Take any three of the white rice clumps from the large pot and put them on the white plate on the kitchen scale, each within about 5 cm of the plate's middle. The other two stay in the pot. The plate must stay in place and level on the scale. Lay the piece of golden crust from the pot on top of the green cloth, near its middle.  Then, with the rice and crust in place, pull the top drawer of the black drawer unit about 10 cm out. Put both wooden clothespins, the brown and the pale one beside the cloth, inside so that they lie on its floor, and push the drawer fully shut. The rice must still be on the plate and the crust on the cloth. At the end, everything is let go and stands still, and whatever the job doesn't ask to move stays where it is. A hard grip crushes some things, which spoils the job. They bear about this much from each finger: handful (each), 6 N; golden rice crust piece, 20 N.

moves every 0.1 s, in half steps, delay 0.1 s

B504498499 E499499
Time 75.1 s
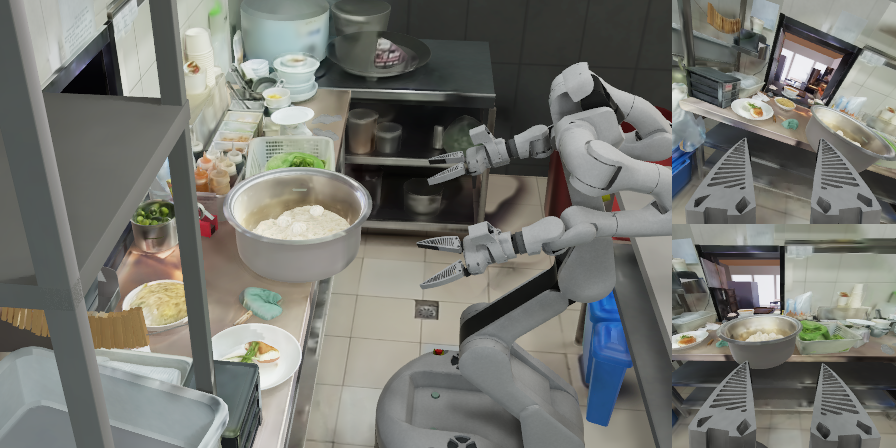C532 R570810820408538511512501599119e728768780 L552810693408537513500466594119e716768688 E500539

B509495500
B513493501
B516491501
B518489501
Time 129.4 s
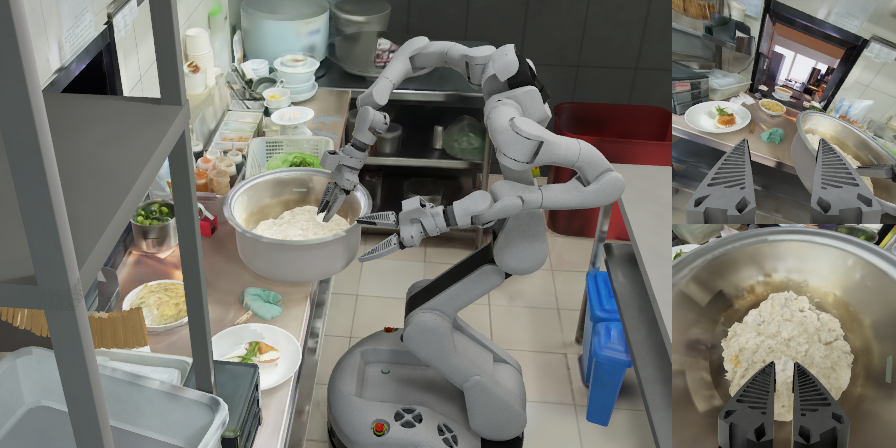C532 R488840807457588480457500590032e569752892 L513810723408537511497466594119e677768722 E500539

R492398503
R490432503
R490472503
R498492502
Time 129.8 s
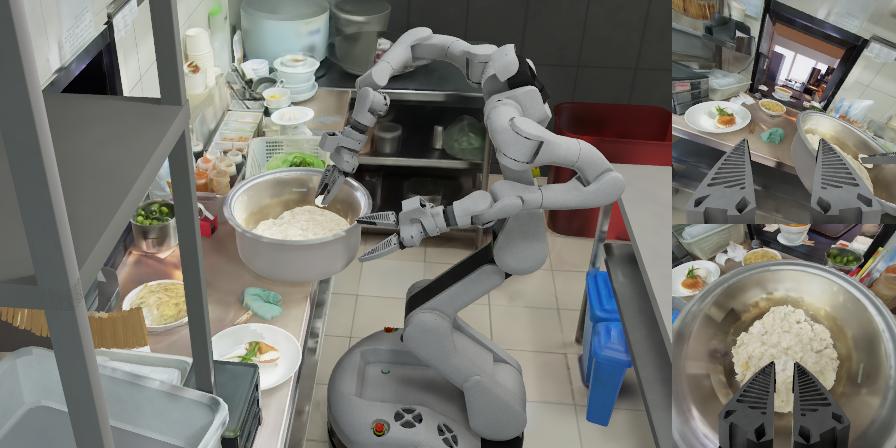C532 R487828807456588480457499590032e568746893 L513810723408537511497466594119e677768722 E500539

R498494500
R498494500
hold
hold
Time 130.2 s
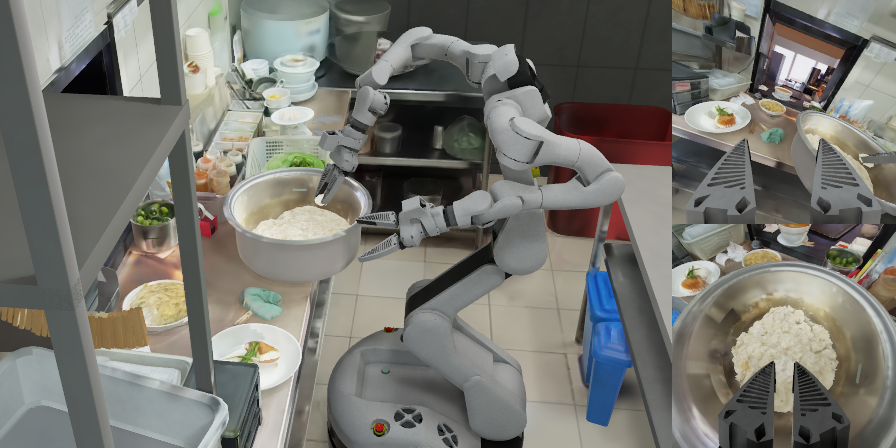C532 R487828808456588480457499590032e568746893 L513810723408537511497466594119e677768722 E500539

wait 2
R499496506
R496494515
R490486531500504500500
R483480546
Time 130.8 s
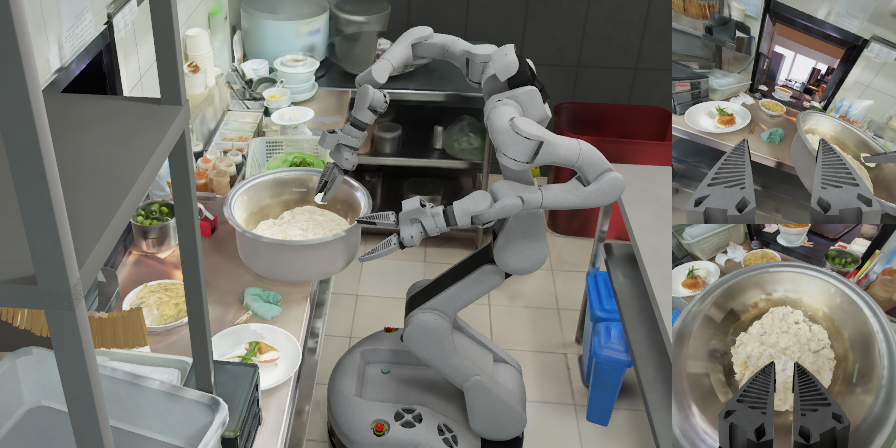C532 R486827810456588480457499590032e569745894 L513810723408537511497466594119e677768722 E500539

R481474557500506500500
R477472565500506500500
R478470567500506502500
R476472569500506502500
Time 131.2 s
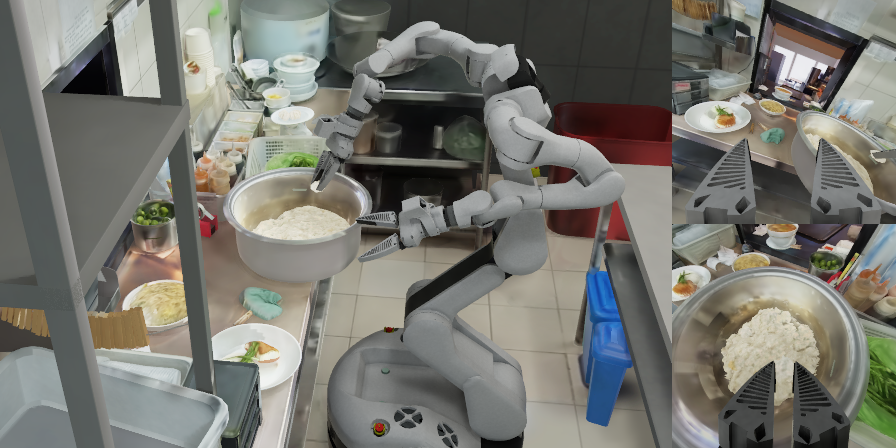C532 R483822821456588481460499592032e573742897 L513810723408537511497466594119e677768722 E500539

R476472569500506500500
R476470569500506500500
R476472569500506502500
R476476569500508502500
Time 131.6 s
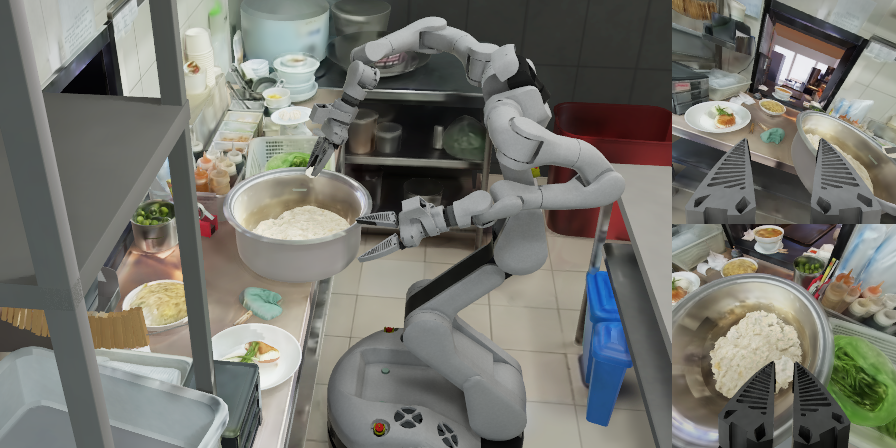C532 R478815835455588483464499593032e578740900 L513810723408537511497466594119e677768722 E500539

R476484571500508502500
R474490572500508502500
R476496571500510500500
R474498572500510500500
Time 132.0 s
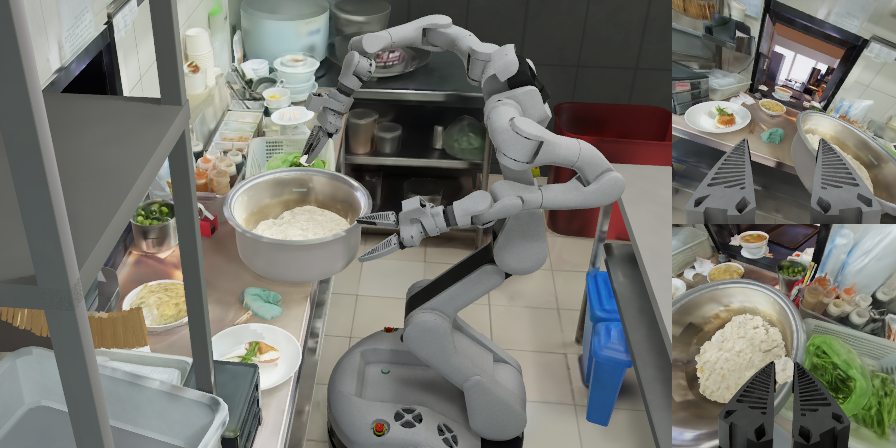C532 R474813847453587485468499595032e580739901 L513810723408537511497466594119e677768722 E500539

R474498572500508502500
R476498571500508502500
R476502571500510500500e500510500
R476502571500510500500e496510498
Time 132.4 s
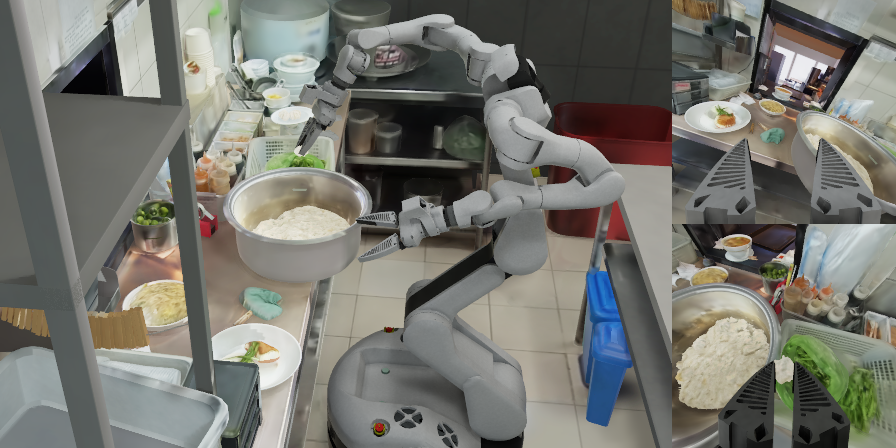C532 R467811864450586489475498597032e582739902 L513810723408537511497466594119e677768722 E500539

R484516568500510498500
R482510569500510498500
R478504569500508500500
R476502567500508500500
